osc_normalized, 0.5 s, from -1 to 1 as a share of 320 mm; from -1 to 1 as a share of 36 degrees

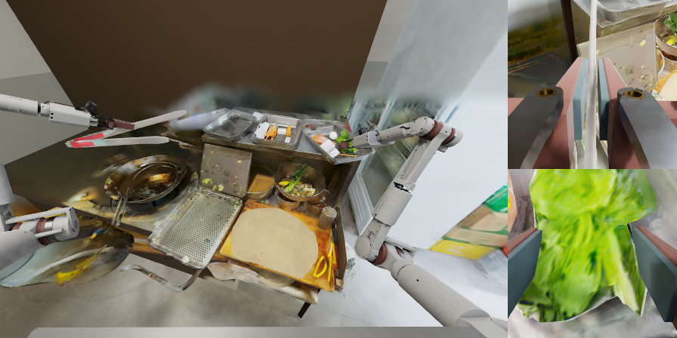R 749 -403 395, 76 3 -65, 4 -100 0, 57. L 713 462 513, 60 -62 -50, -72 -69 -1, 7. Base. Head 0 38. Camera 112 -1 782, 78 0 -62, 0 -100 0

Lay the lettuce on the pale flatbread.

[0.000, 0.002, 0.205, 0.002, 0.004, 0.001, -0.29, 0.000, 0.000, 0.000, 0.000, 0.000, 0.000, 1.00, 0.000, 0.000, 0.000, 0.000, 0.000]
